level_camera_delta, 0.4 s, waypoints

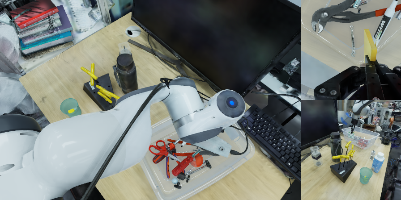R 216 743 255, 7 98 17, -92 0 39, 2. Camera 854, 0 89 45, 100 0 0

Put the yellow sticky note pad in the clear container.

R513539506503498500498
